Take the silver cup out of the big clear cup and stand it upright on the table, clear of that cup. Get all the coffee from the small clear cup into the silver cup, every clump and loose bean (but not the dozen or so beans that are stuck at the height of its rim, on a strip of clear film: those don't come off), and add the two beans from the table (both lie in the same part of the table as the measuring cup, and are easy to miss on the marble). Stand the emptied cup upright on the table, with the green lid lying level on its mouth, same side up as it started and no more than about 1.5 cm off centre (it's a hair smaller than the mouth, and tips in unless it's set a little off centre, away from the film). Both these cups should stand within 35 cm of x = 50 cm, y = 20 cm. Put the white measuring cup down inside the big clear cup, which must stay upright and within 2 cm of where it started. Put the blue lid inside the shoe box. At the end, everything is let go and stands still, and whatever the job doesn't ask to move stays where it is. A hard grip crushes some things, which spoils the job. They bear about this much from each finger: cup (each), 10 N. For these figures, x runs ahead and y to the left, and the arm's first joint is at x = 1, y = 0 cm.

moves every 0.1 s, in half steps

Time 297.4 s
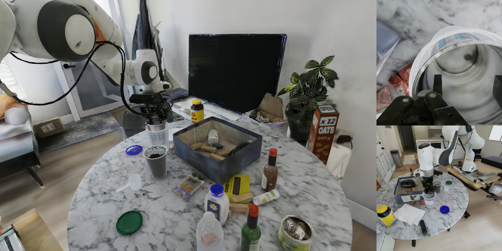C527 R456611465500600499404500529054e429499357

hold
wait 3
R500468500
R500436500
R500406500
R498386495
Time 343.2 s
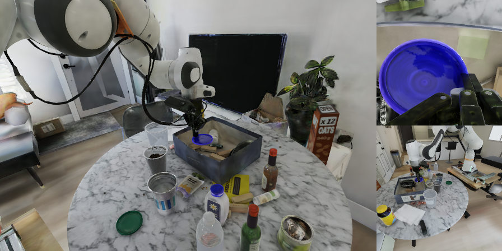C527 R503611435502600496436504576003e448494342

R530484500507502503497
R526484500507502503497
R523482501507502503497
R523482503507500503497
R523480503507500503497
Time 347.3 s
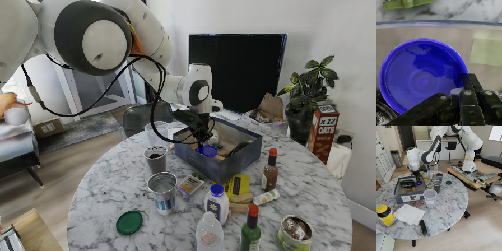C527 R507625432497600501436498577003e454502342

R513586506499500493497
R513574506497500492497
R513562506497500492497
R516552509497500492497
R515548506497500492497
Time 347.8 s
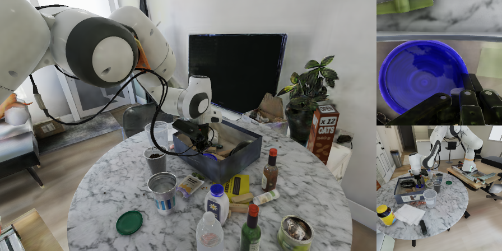C527 R506635432497600501436497576003e455507343

R515544506497502492497
R513542506496502494497
R513542506494502493497
R511542505494502493497
R511544505494500493497
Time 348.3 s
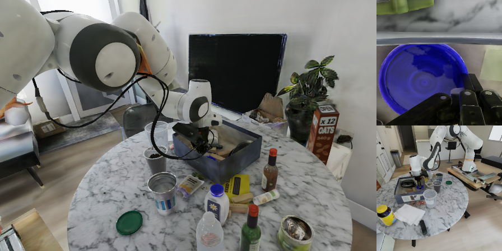C527 R506638432497600502436497577003e455509344

R511542505494500493497
R511538505496502494497
R512532503496502494497
R514528504496502494497
R514526504496502494497
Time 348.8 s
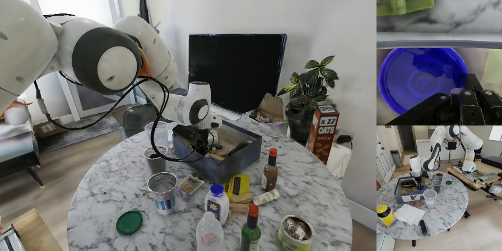C527 R506640432497600502436497576003e456510344

R511524505496502494497
R511524505496502494497
R511522505496500494497
R510516507
R508506506
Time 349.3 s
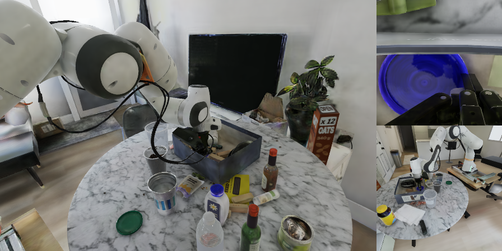C527 R507643432500600500436500577003e455513346

R507498505
R504496502
R503496499
R500496496
R497496497
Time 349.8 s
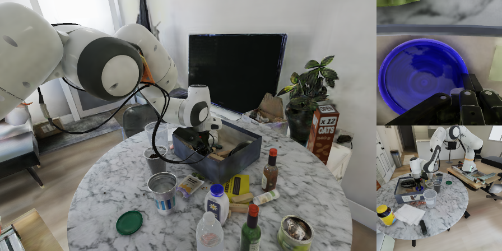C527 R508643433501600500436500577003e455514346

R497498497
R497498497
R497498497
R497498497
R497498497
R497498497
R497498497499500502521
R497496497499500502521
R499496497500500500519
R498496499500500500510
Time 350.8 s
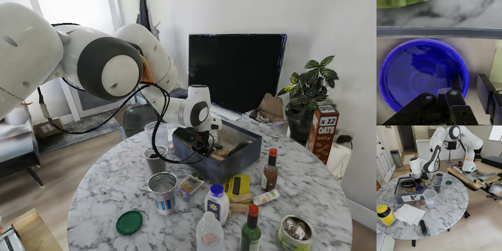C527 R508643432500600500436501577023e455514346

R498496499
R498496499
R498496499
R498496499
R498496499
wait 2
R497500497
R497500497
R497500497
R497500497
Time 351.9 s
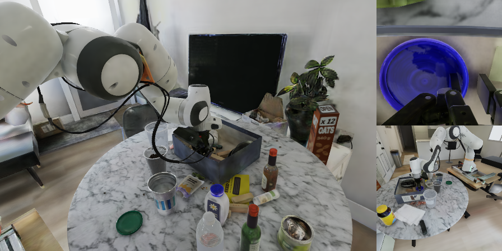C527 R508643432500600500436501577024e455513346

hold
hold
hold
hold
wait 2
R502460501
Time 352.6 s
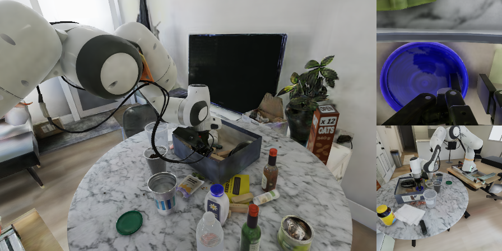C527 R508642432500600499436501577024e455512346

R502418501
R500380500
R494358498
R492350494
R488354493
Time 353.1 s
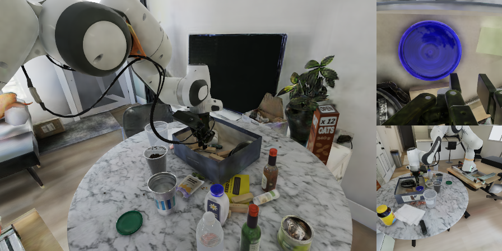C527 R510621433503600500436502576024e452501342

R473358491490488502540
R462362488481476503540
R452362490474464500540
R453360493470458498540
R460358498469454495540
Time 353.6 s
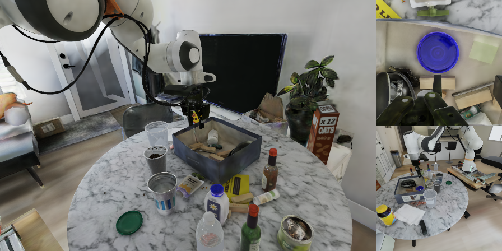C527 R503594430504599486425513565059e445488339

R464358502467454495533
R470360504469454495524
R472362505469452495515
R466370507469452495506
R462378508469452495500
